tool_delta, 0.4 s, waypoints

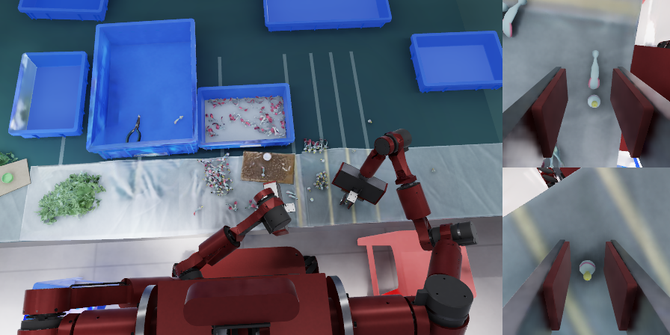R 343 1258 318, -19 91 -37, -88 0 47, 23. L 113 1240 272, 25 97 4, 16 0 -99, 30. Camera 1284, 1 94 34, 100 -1 0

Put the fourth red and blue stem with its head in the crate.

R498501507500499500498 L502501497500500500499
